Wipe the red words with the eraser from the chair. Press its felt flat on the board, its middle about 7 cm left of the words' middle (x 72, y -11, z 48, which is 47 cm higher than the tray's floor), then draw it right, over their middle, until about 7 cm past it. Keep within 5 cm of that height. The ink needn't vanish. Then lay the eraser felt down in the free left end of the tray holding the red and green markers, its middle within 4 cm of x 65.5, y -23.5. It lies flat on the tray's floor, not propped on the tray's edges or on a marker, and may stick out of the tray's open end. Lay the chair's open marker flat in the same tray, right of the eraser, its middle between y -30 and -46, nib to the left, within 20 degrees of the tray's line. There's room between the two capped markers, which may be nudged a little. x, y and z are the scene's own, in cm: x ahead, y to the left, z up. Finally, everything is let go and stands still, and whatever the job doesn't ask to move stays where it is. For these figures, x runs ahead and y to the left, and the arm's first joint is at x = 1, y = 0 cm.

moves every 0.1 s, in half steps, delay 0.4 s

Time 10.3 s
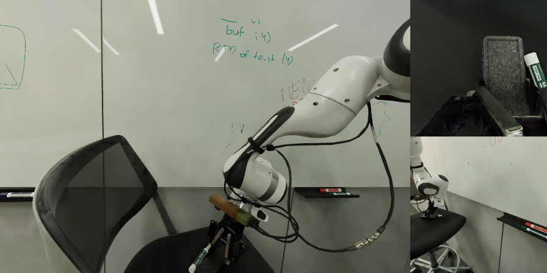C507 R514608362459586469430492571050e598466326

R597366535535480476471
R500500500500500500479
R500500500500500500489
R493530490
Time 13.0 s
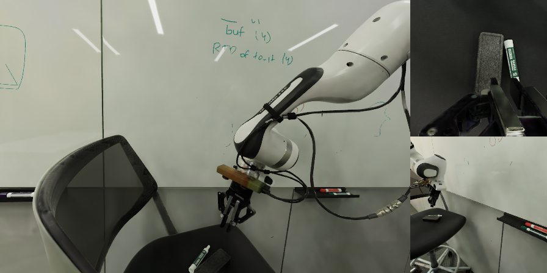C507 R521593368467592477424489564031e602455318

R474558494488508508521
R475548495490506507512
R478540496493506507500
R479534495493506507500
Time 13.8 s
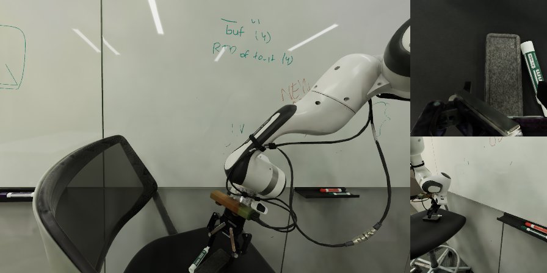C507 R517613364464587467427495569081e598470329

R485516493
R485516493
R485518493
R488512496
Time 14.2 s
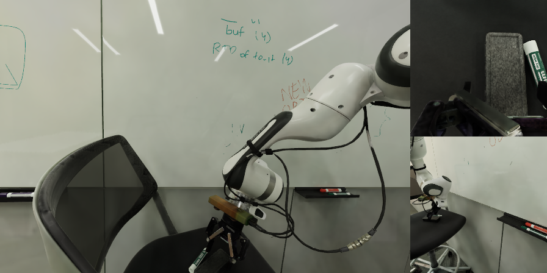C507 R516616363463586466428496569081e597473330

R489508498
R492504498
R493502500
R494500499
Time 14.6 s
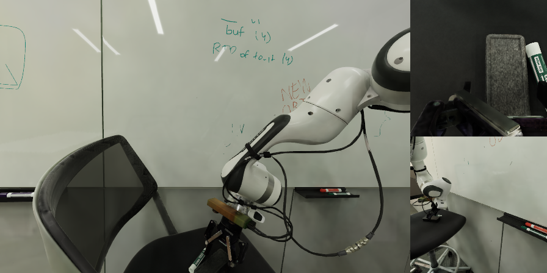C507 R515619362463586465428497569081e596475331

R494500499
R496502498
R498502497
R498502497
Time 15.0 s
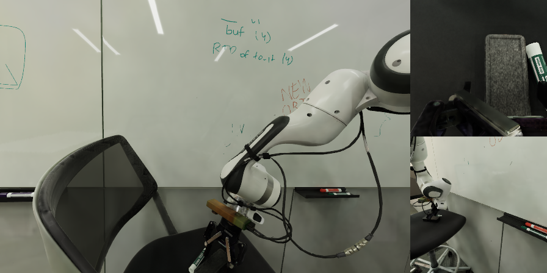C507 R514619363462586465428496570081e596475331

hold
hold
R506500501
R506500501
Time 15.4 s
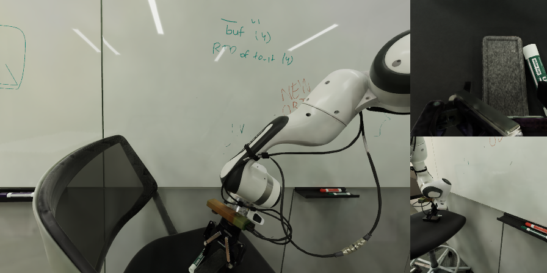C507 R513619362460585466429495570081e596476331

R507500503
R506500501
hold
hold
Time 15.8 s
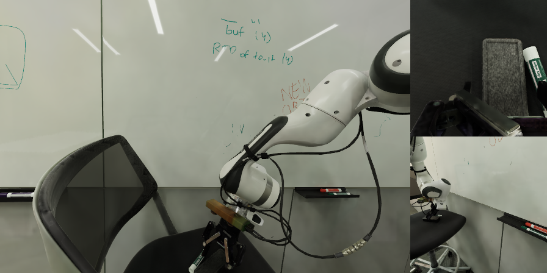C507 R513619362460585466429495570081e596476331

hold
hold
hold
hold
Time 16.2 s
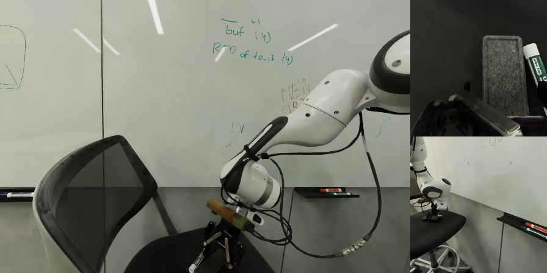C507 R513619362461586466429495570081e596476331

hold
R502498499500500500460
R502498499500500500460
R502498499500500500460
R502498499500500500460
R500498500500500500460
R500498500500500500460
R500498500500500500460
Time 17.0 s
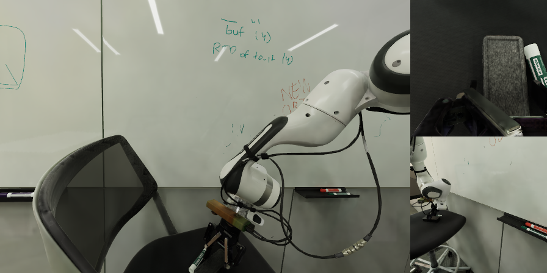C507 R514619362461586466429495570058e595476331

R500498500500500500460
hold
hold
hold
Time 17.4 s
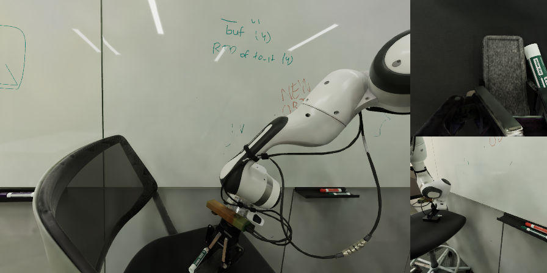C507 R514619362461586466429495570050e596475331

hold
R500450500
R501404502
R513362508505496497490
R524338510510494493490
R549336522518490487490
R569346530527486483490
R584360537532482480490
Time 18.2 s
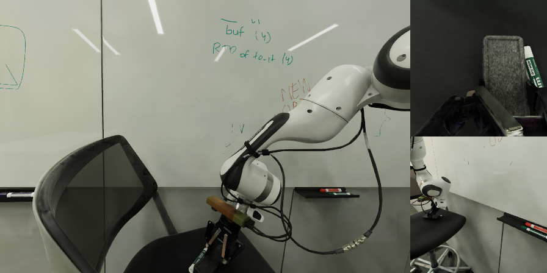C507 R512612364460586468429493570050e597470328

R592370541536482478490
R593376543537480477490
R591378547538480478490
R587378549538480478490
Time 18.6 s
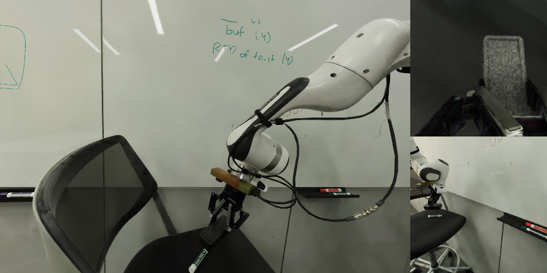C507 R518588371464591478425486564050e602455318

R586378550540482480490
R584380551540482480490
R582380552541482482490
R582380555542482480490
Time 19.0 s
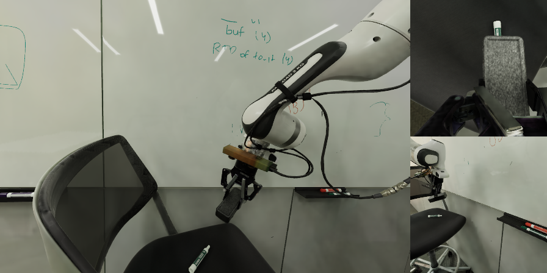C507 R529569381474596495417480552050e609443307

R579380557542482480490
R577378559544480482490
R574378561544480482490
R573378564546480483490
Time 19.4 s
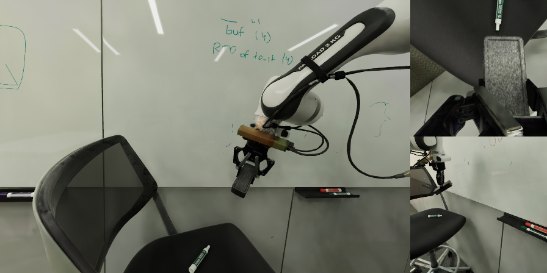C507 R541551390481597513411478540050e618436297

R573378566546480483490
R574378568546480483490
R574378568546478483490
R573378571546476483490
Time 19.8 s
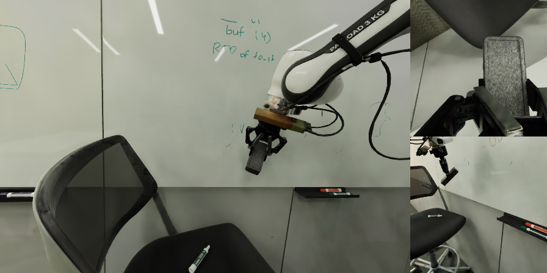C507 R552532399487594531406478526050e626431288

R573378571546476483490
R573378571545476481490
R572376569547476480490
R571376570547476480490
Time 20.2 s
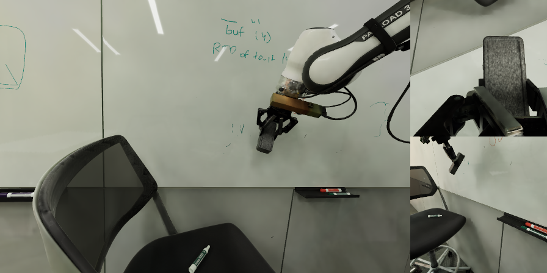C507 R563513409490586550403481513050e633429281

R568376570547476480490
R564382572544476479490
R561386577541478479490
R542414578532484483490
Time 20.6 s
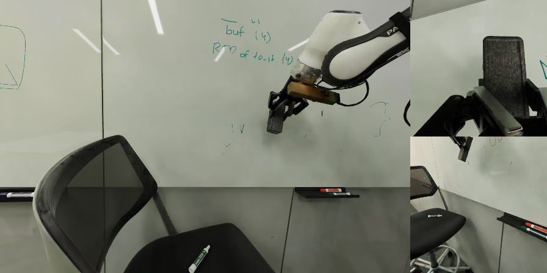C507 R574494419489573567401486499050e638429276

R522442575523488484490
R505464570515492487490
R491480565512492489490
R487490565509494492490
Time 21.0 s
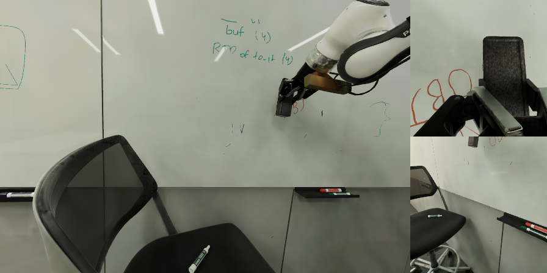C507 R585478427487560579401493489050e640428274

R486494561507494493490
R485496559504496492490
R484496550505496494490
R483494549504496495490
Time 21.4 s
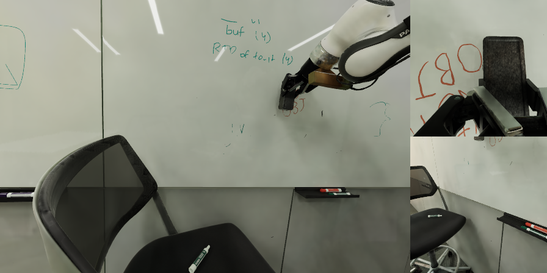C507 R587474432486556582401496486050e640429275

R484496547504496495490
R483496549504496495490
R483496546504496495490
R483496539504496495490
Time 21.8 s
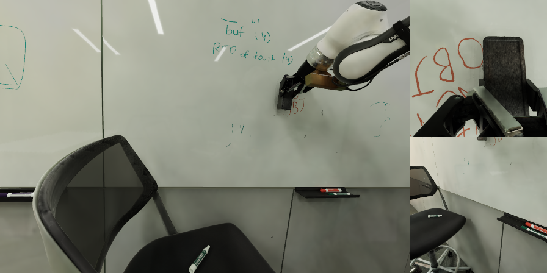C507 R587474436487556582401497486050e638429279

R482496534504496495490
R484496530504496495490
R483496529504496495490
R485498527504496495490
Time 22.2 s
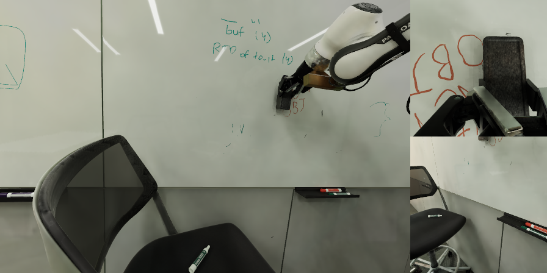C507 R587474438487556582401497486050e637429280

R485498525
R489500520
R492500513
R494498509
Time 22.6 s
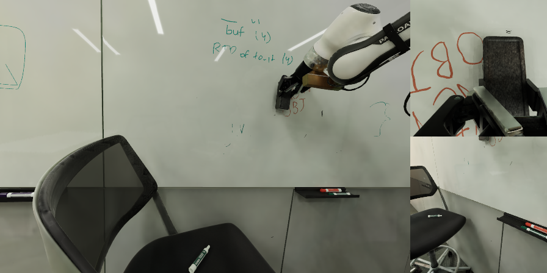C507 R586473440487556582401499485050e637429282

R494498509
R494498509
R494498509
R494498509
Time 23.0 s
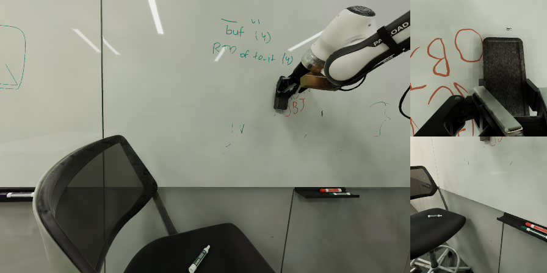C507 R585473441487555582401500484050e636429283

R494498509
R494498509
R494498509
R494498509
R494498509
R510498510
R527500511499500498490
R549500515
R570500517
R592500521
R609498524
R618498526503506501490
R618498526504506499490
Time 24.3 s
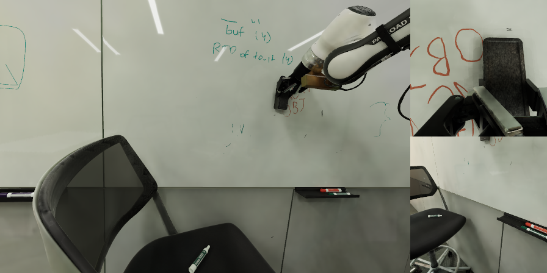C507 R586473441485556581402500482050e637429283

R613496526504504499490
R610496526
R602494524
R592494524504504499490
